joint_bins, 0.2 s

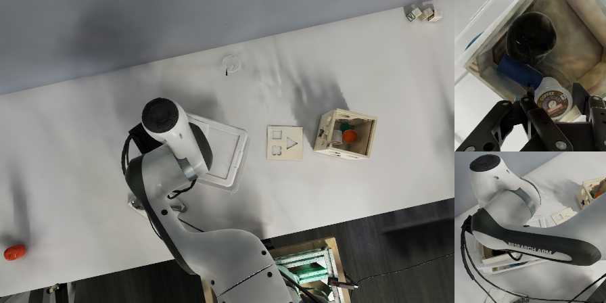R joints 16 20 3 -94 4 116 87, 627 219 166, 0 7 -100, 94 35 2, 51. Camera 519 84 963, 4 0 -100, -21 -98 -1

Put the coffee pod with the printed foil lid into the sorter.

128 128 129 128 128 128 128 150
